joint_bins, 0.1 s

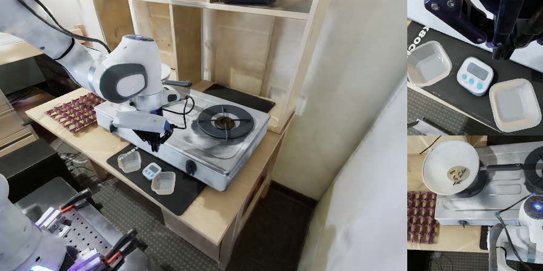R joints 21 -7 -28 -151 -4 142 -29, 408 -43 142, -6 1 -100, 42 -91 -4, 7. Camera 101 -466 624, 61 44 -65, 58 -81 -1

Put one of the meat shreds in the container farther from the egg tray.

127 133 125 124 130 137 126 18
